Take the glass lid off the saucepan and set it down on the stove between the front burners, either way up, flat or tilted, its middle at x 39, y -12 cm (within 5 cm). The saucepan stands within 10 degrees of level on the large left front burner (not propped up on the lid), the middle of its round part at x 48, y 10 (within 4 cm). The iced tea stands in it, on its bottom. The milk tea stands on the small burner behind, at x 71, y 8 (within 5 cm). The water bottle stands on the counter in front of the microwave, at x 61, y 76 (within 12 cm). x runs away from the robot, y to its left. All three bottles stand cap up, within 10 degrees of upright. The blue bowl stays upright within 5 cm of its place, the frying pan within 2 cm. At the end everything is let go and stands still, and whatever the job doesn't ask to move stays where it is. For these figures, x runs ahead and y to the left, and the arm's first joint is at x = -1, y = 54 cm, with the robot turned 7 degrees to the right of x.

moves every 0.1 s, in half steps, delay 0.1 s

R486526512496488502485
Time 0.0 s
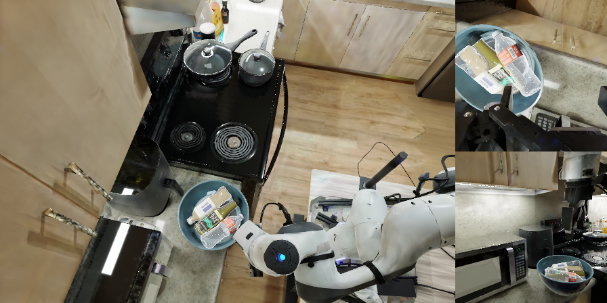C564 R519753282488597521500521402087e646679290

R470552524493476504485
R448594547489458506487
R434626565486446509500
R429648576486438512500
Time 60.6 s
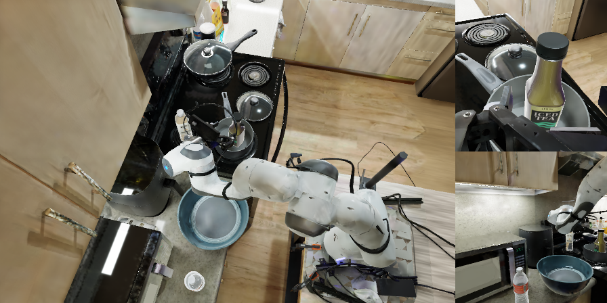C564 R504775409560539570577496436088e561704308

done
